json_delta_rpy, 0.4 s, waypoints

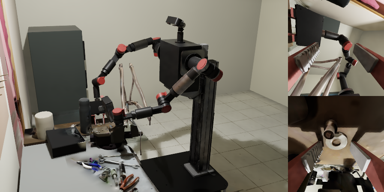R 529 -155 16, 2 34 -94, -100 4 -1, 51. L 518 -36 222, 9 -99 11, 23 13 97, 63. Camera 864 1674 889, -32 -88 -34, -94 34 0

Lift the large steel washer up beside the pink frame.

{"right": {"position": {"x": -0.8, "y": -0.3, "z": -1.2}, "rotation": {"roll": -0.4, "pitch": 0.2, "yaw": -0.2}, "grip": 0.00}, "left": {"position": {"x": -1.5, "y": -0.5, "z": -2.8}, "rotation": {"roll": 0.0, "pitch": 0.4, "yaw": -0.2}, "grip": 0.91}}
